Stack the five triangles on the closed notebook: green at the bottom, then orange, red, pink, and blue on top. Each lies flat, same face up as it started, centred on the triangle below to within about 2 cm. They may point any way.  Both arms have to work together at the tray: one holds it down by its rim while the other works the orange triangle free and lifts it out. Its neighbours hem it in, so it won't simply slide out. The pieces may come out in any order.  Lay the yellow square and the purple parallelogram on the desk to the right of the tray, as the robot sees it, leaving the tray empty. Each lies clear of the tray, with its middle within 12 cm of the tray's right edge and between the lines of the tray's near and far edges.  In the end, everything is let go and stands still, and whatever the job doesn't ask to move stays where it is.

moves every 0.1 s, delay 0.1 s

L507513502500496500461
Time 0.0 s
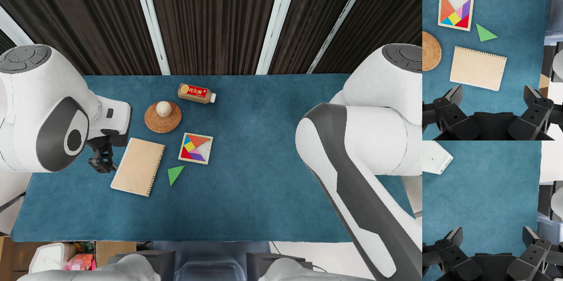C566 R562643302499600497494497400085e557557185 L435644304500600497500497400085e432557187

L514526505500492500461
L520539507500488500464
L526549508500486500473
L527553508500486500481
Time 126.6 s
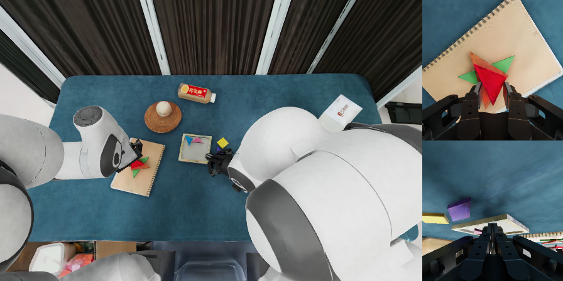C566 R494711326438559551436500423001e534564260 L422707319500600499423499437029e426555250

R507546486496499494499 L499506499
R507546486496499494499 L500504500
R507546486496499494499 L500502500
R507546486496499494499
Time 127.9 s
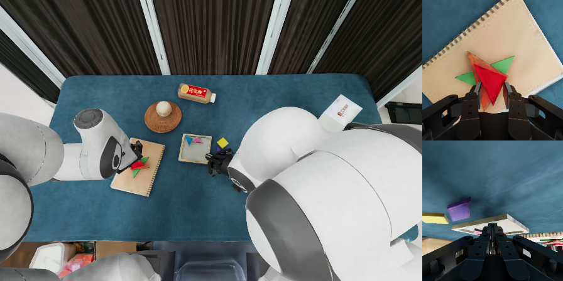C566 R494711326438559551436500423001e534564260 L422709319500600499423499436029e425555252

R507546486496499494499 L500500499500500500522
R507546486496499494499 L500500499500500500515
R507546486496499494499 L500500499500500500507
R507546486496499494499
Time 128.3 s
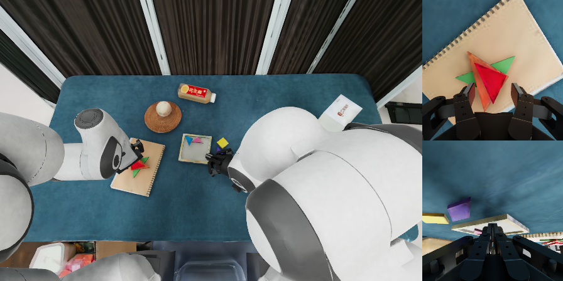C566 R494711326438559551436500423001e534564260 L422709319500600499423499436051e426555251

R507546486496499494499
R507546486496499494499
R507546486496499494499
R507546486496499494499
R507546486496499494499
R507546486496499494499
R507546486496499494499 L500489499
R507546486496499494499 L500478497
R507546486496499494499 L513472502500499500500
R507546486496499494499 L527469505500498500500
R507546486496499494499 L536471507499498500500
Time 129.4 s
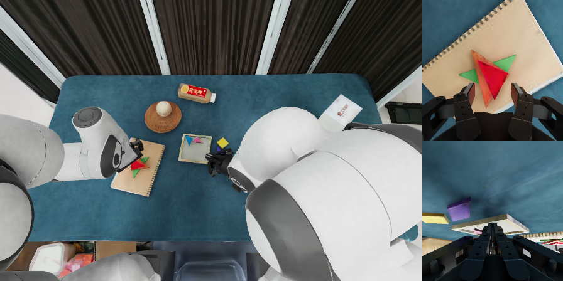C566 R494711326438559551436500423001e534564260 L423705321500600501424501435051e428554249

R507546486496499494499 L544478509498497500474
R507546486496499494499 L547485511498496500474
R507546486496499494499 L548491514498495500477
R507546486496499494499 L538494512497495500486
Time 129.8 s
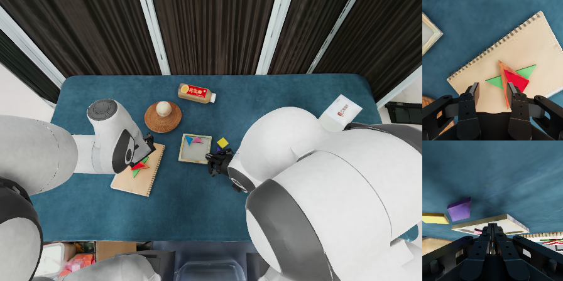C566 R494711326438559551436500423001e534564260 L437700324500600503426502433031e432553246

R507546486496499494499 L538497513497496500494
R507546486496499494499 L538499514496496500500
R507546486496499494499 L543500517496496500500
R507546486496499494499 L537501515496497500500
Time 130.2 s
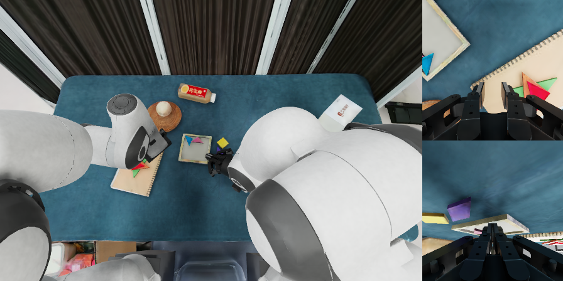C566 R494711326438559551436500423001e534564260 L448699327499600503429502430025e434553247

R507546486496499494499 L539501516496497500500
R507546486496499494499 L540501517496496500500
R507546486496499494499 L543501518497496500500
R507546486496499494499 L537500516497497500500
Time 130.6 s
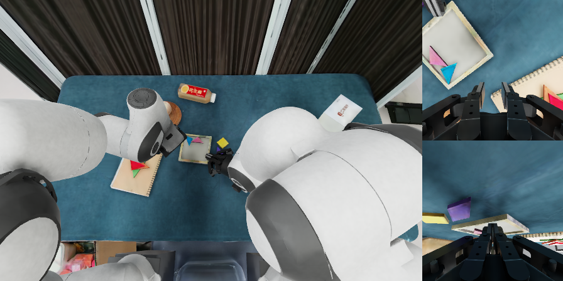C566 R494711326438559551436500423001e534564260 L459699331500600503432502427025e435555252

R507546486496499494499 L538503516497497500500
R507546486496499494499 L539505516496496501500
R507546486496499494499 L541506518496496501500
R507546486496499494499 L536506516496497501500
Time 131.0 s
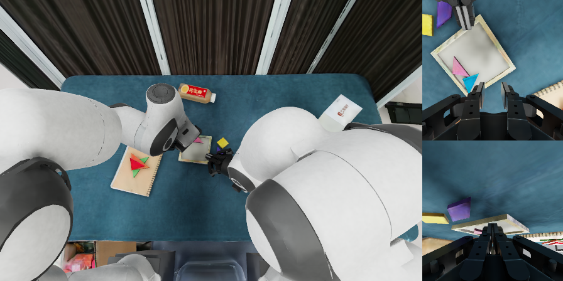C566 R494711326438559551436500423001e534564260 L471700335500600503434502425025e437557257

R507546486496499494499 L530510515497497501500
R507546486496499494499 L523513514497497501500
R507546486496499494499 L517514513497497501500
R507546486496499494499 L514513512497498501500
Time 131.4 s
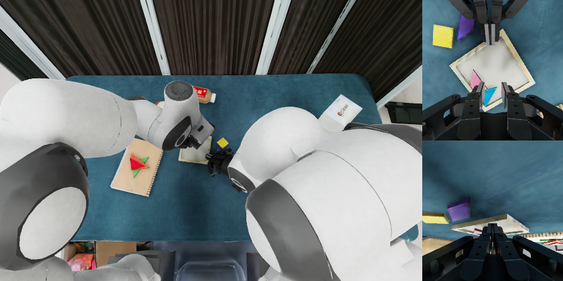C566 R494711326438559551436500423001e534564260 L480703338501600502436502423025e438560263

R507546486496499494499 L512511511498498502500
R507546486496499494499 L510509510
R507546486496499494499 L509507510
R507546486496499494499 L508505509
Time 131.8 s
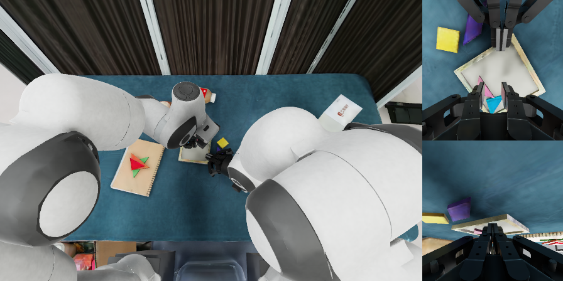C566 R494711326438559551436500423001e534564260 L483706339501600501437501422025e439563267

R507546486496499494499 L508504510
R507546486496499494499 L507504510499499501500
R507546486496499494499 L506503509
R507546486496499494499 L503502508
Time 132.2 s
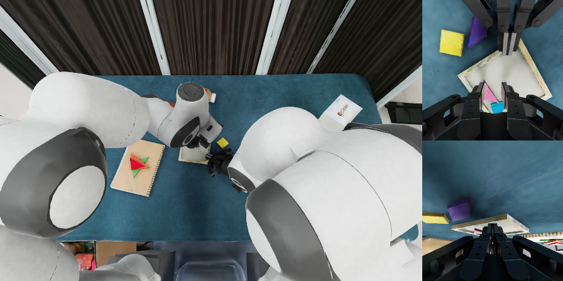C566 R494711326438559551436500423001e534564260 L485708340501600501437501422025e440565269

R507546486496499494499 L502500507
R507546486496499494499 L501499507
R507546486496499494499 L500498507
R507546486496499494499 L500498506
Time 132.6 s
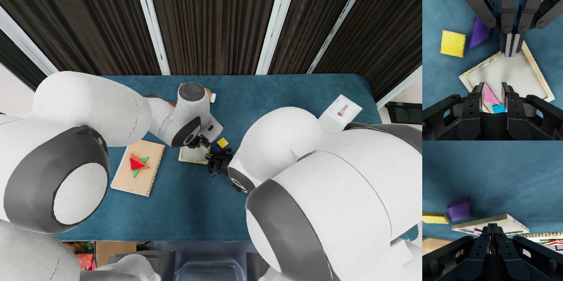C566 R494711326438559551436500423001e534564260 L486708340501600501438501422025e440565270

R507546486496499494499 L500498505
R507546486496499494499 L500499503
R507546486496499494499
R507546486496499494499
